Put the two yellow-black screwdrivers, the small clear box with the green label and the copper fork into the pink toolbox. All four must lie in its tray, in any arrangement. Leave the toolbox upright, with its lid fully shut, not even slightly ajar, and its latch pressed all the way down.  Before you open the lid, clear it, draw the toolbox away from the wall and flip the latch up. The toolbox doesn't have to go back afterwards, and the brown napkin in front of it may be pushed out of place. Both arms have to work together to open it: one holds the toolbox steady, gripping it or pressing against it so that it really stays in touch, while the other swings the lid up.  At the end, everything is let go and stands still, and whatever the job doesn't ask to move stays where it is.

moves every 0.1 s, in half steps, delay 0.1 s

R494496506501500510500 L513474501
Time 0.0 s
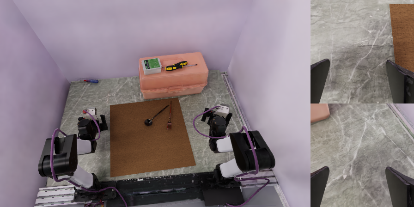C557 R581716378528522593596499472085 L408727372488542590599501512085

R489492510503498518500 L530448501503502499500
R485486517506498529500 L542420504
R484478519508498526500 L534422509507504500500
R485470526511498528500 L545440510505502499500
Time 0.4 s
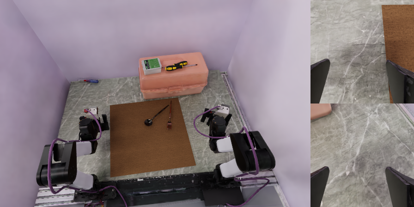C557 R580718377526526593596504473085 L413722371490542590599501510085

R483464532512498530500 L558464511501502498500
R483460536515498534500 L578472509501502498500
R487460534514500527500 L564464514507502497500
R485460533515498530500 L556452519511496497500
